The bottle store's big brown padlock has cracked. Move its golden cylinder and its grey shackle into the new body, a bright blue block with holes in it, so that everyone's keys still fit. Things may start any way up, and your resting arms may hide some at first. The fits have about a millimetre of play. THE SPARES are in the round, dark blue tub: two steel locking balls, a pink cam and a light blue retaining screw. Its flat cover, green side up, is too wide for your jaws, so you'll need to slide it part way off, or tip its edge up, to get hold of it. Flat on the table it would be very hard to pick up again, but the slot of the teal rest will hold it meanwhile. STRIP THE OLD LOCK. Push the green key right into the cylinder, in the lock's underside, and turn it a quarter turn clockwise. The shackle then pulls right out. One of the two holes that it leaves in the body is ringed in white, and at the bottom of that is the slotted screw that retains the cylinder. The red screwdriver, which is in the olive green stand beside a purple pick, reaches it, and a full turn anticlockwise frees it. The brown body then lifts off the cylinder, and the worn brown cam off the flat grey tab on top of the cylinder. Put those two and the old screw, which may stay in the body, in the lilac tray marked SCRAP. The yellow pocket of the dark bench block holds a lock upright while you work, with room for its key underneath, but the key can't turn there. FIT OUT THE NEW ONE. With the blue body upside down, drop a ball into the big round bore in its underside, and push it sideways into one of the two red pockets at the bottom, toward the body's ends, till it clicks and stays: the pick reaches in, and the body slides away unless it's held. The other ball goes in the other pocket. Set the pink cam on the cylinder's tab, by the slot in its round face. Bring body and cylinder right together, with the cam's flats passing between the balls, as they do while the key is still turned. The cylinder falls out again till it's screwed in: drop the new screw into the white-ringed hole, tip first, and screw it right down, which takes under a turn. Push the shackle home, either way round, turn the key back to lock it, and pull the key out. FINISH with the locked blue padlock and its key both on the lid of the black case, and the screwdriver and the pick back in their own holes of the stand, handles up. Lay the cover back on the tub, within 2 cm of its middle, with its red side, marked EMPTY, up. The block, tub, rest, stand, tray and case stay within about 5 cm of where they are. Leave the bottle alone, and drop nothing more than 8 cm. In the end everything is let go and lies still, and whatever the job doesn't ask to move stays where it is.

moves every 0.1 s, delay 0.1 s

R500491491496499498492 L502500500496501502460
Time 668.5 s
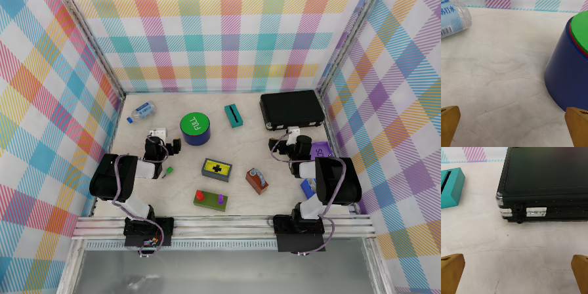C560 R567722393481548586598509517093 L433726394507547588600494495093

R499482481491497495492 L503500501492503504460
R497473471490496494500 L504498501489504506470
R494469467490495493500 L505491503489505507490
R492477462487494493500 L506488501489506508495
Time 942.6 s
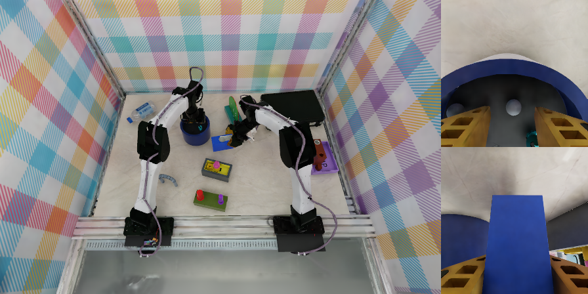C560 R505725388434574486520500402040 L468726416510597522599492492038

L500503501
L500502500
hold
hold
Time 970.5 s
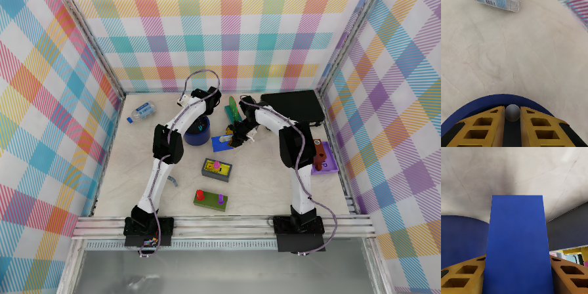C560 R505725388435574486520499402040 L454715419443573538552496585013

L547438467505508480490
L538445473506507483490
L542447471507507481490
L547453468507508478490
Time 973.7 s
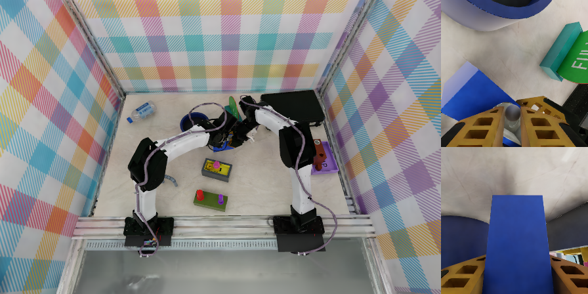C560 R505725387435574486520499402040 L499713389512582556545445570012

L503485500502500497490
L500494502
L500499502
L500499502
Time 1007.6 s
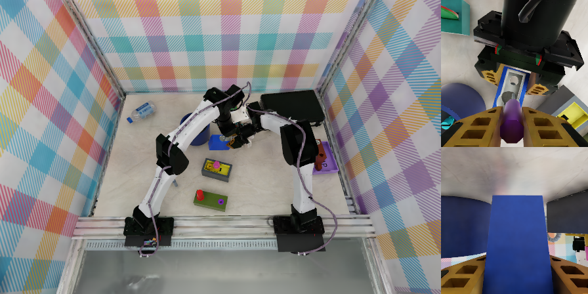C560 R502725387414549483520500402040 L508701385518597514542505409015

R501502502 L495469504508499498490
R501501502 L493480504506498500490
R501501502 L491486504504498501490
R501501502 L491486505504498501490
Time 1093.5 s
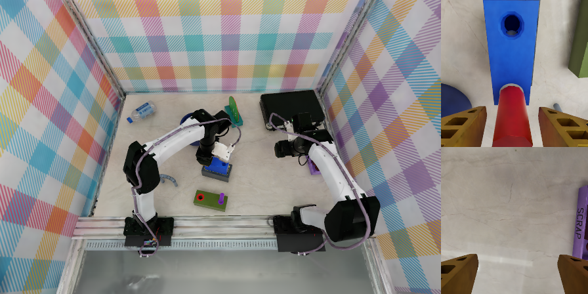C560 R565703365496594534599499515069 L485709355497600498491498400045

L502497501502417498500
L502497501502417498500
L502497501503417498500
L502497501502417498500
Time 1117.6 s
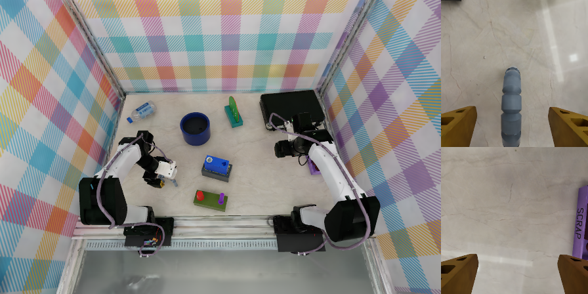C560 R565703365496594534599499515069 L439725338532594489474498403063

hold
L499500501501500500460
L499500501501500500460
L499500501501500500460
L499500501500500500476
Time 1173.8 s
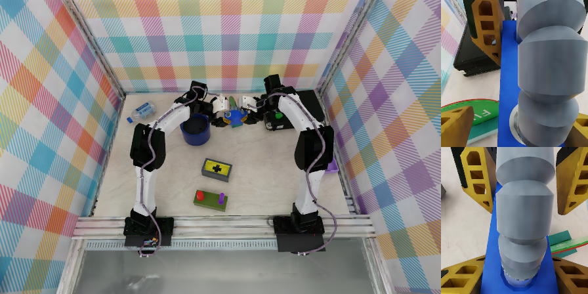C560 R517696403431570517498475597040 L507698406586549511500523403068

R519493517501509502490 L464477487
R529491523501513503490 L470484482496496503500
R535491526500515504490 L473493480493492504500
R535491526500515505490 L474499480491490505500
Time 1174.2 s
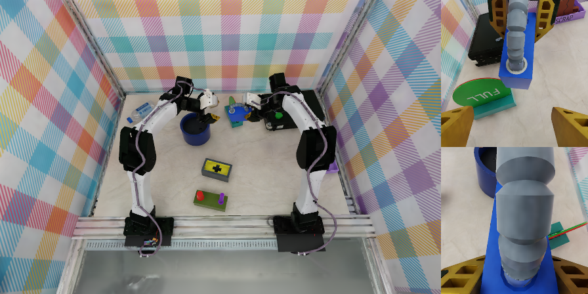C560 R524695407431569522508477597040 L496692403585550515504522402068

R537491527500516505490 L472499484491486506500
R538492529500517506490 L470500488491483507500
R535493527500516506490 L471502489490483507500
R536494529500517506490 L471503490490482507500
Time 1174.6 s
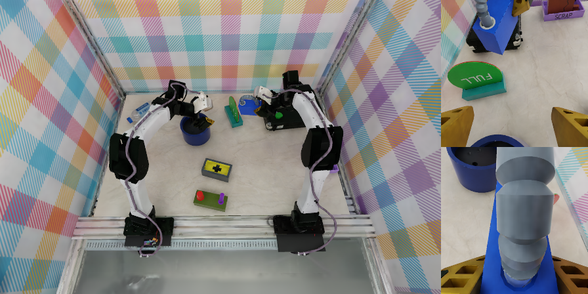C560 R536693415432566532525479595040 L489690398581555521515515402068

R538496531500517506490 L470506489490481507500
R536496530500516506490 L470508488490481506500
R538498531500517506490 L470508488490481506500
R540499531500517506490 L470507490490481506500
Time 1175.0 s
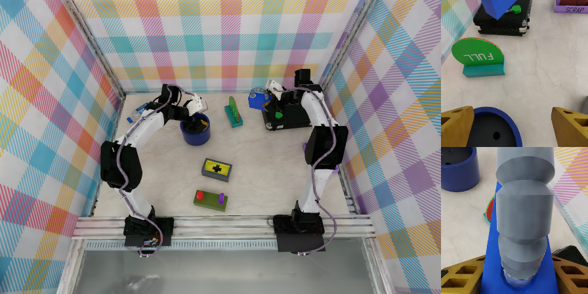C560 R547693422434563541541484590040 L482691394574560529530508405068

R537499530501516505490 L472508490491481506500
R539500532501517505490 L471509489490481506500
R540502532501517506490 L471510487490480506500
R539502532502517506490 L471510488491481506500
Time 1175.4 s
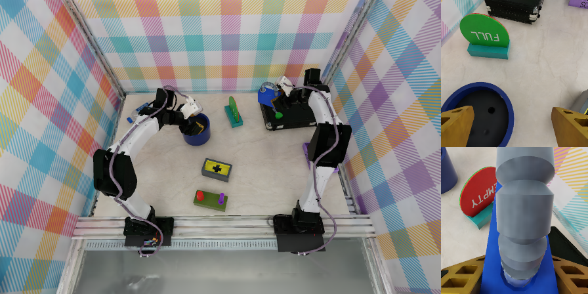C560 R558694429438561549555490583040 L475692391567565535545501411068

R541506533502517506490 L470510487491481506500
R541508533502517505490 L470511488491481506500
R540509534503517505490 L470511487490481506500
R540512533503517505490 L469512486490480506500
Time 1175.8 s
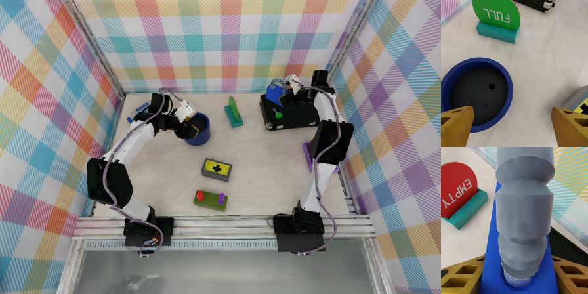C560 R568699437442559556567497574040 L468694388559570540559497419068

R540514533504517505490 L468512485490480507500
R539514532504516504490 L469512484491480507500
R531518526505513502490 L465513481490478507500
R524522521506510500490 L461514478489476507500
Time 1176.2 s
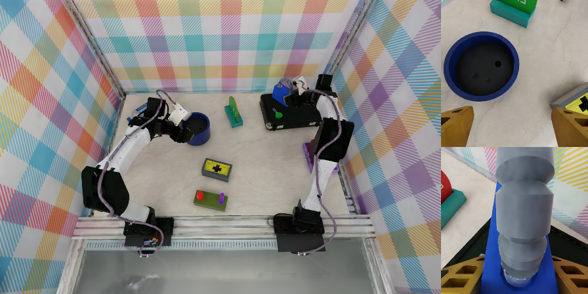C560 R577707443445557561576504565040 L461696383549576543572493431068

R516514516506507498490 L457515475487473508500
R512510511505505497490 L456515473487473509500
R511508508504505497490 L456516470487472510500
R510507506503504497490 L456516469487473510500
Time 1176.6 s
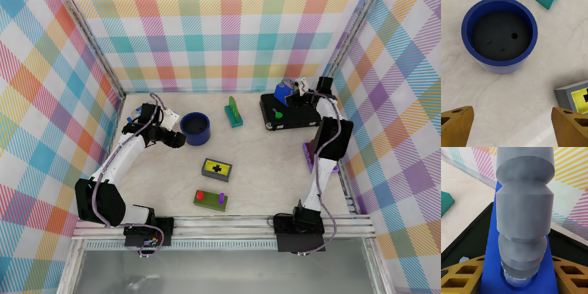C560 R579708446446554565578502563040 L451699377535582545586491451068

R510507505503504497490 L466513476489479508500
R510508505502504497490 L468511478490481508500
R509507504502504497490 L471511479491483508500
R509504504502504497490 L472511477491484508500
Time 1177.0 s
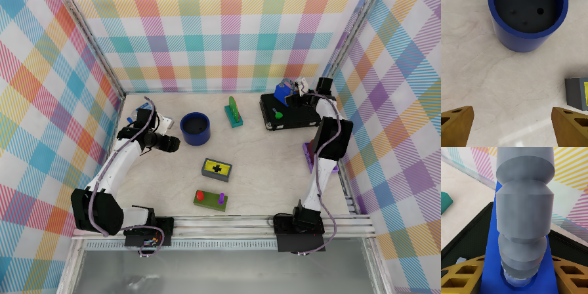C560 R579710446447554566578501562040 L443701371523587543594491468068

R508502504501503498490 L474509479492486508500
R506500503501502498490 L479507484494490507500
R503498502 L481507486494491506500
R500498502 L482507486494492506500
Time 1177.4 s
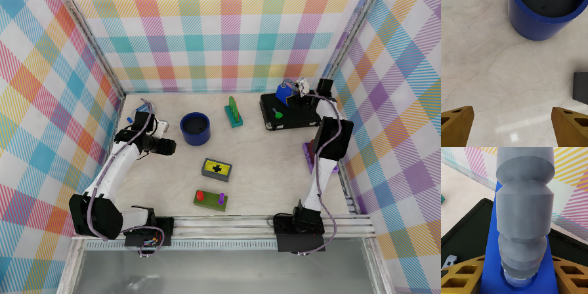C560 R581711447450554568580499560040 L439702368517589542597492477068

R499498501 L482506486495492506500
R498498501 L483506486495492506500
R498498501 L483505486495492506500
R498498501 L483505486495493507500
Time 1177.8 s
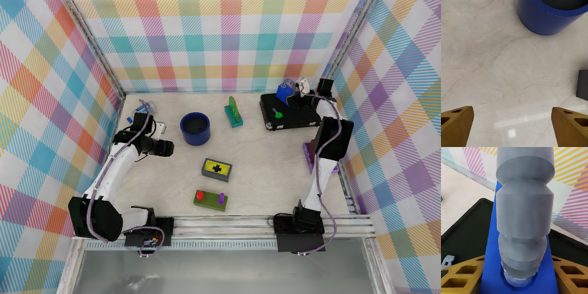C560 R582711447450554568580499560040 L437703366514591540598493482068

R499498500 L484506488495494506500
R499498500 L486505490496495506500
R499498500 L488505492496496505500
R499498500 L490505492497497505500
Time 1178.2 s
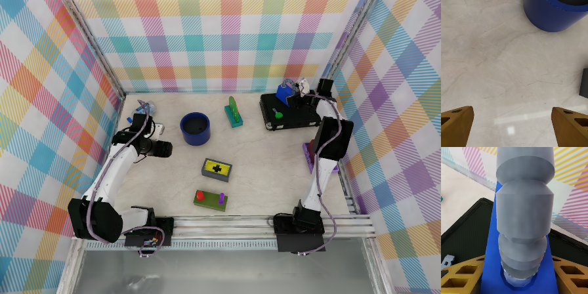C560 R582711447450554568580499560040 L435703364512591539599494485068

R499498500 L490505493497497505500
R499498500 L490504493497497505500
R499498500 L492503494498498504500
R499498500 L494502496499499503500
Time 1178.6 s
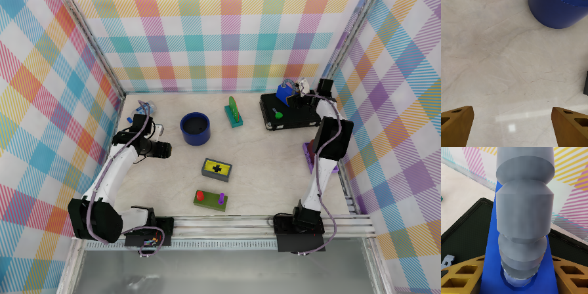C560 R582711447450554568580499560040 L433704363508592538599496487068

R499498501 L497501498
R499498501
R499498500
hold
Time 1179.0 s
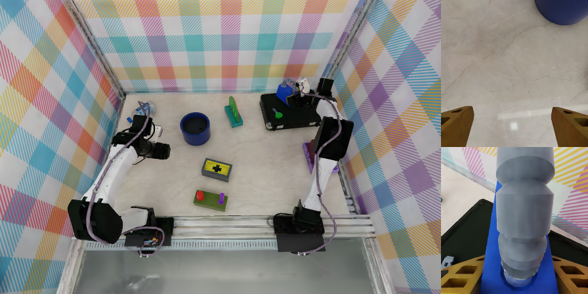C560 R582710447450554568580498560040 L432704362506593537599498488068

R499501499
hold
R499505499
R499509499
R499511499
R500512499
R500515499
R500516499
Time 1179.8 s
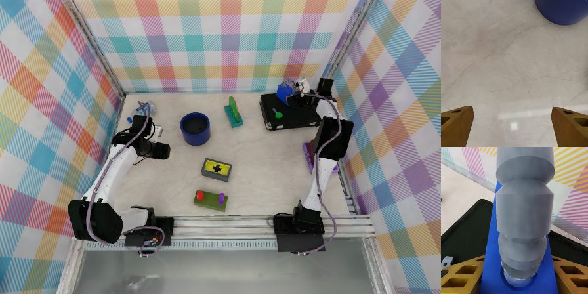C560 R582711448450554568580499560040 L432704362506593537599498488068

R499517499
R499516498
R499515498
R499513497
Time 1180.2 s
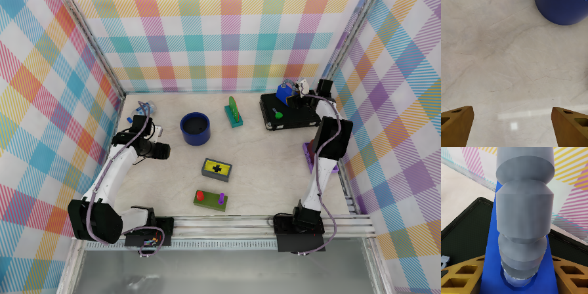C560 R582712448450554568580498560040 L432704362506593537599498488068

R499512497
R499511497
R499511497
R499509498
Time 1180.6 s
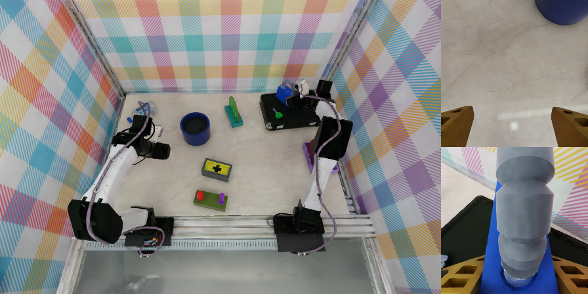C560 R582713448450553568580498560040 L432704362506593537599498488068

R499508497
R499507497
R500507497
R500507497497501501490
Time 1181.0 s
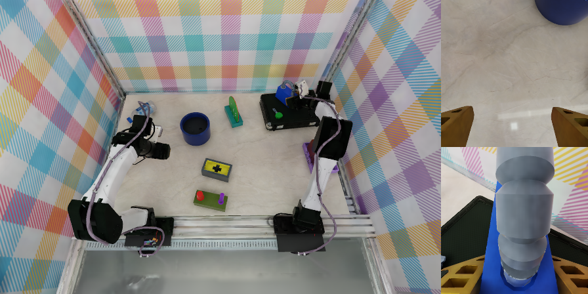C560 R582713448450552569580497560040 L432704362506593537599498488069

R500507497497501501490
R499507497497501501490
R500507497497501501490
R500506497497501501490
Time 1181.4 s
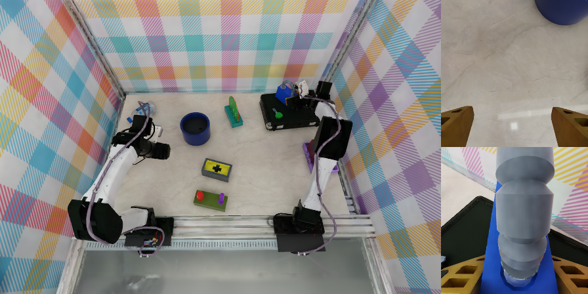C560 R582713448450552569580497560040 L432704362506593537599498488069

R500506497497501500490
R500506496497501500490
R500506497497501500490
R501506497497501500490
R501506497497501500490
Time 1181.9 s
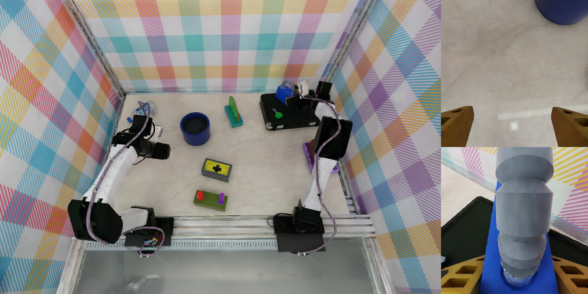C560 R582713448450552569580497560040 L432704362506593537599498488069

R501505497497501500524
R500503497497500500524
R501502498497500500521
R502494502
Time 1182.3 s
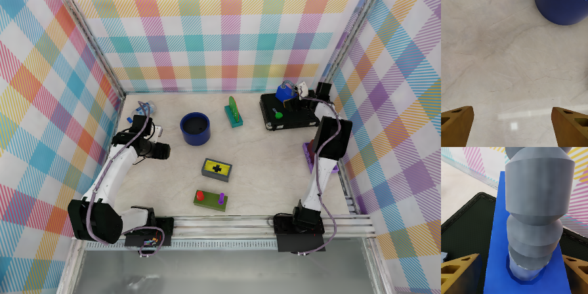C560 R581716447449554567580500560063 L432704362506593537599498488069

R508486496
R513479490
R520469478503501498500
R527456468504501497500
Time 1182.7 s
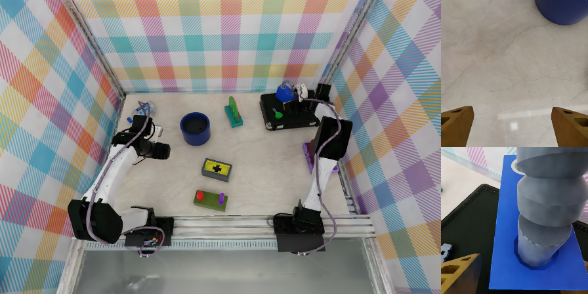C560 R582719443449557564580504560063 L432704362506593537599498488069

R516446465507504492500
R501445466509506488500
R490456473508506486500
R479466488511507486500
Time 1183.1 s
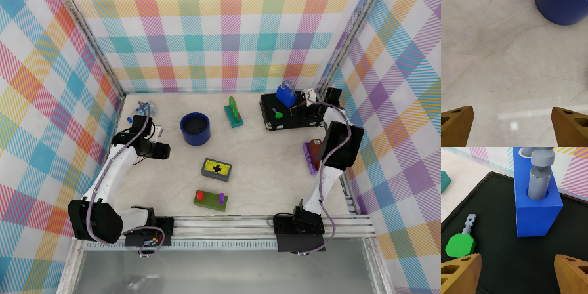C560 R585710428457561566584500555063 L432704362506593537599498488069

R472475499512509486500
R467480501513511487500
R467476507515512490500
R470470512518513493500
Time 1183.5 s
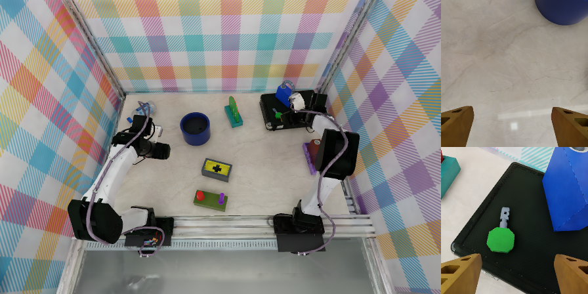C560 R571714421466566567585491552063 L432704362506593537599498488069

R471466515520513496500
R484464517519511498500
R482464516519510500500
R478464515520510502500
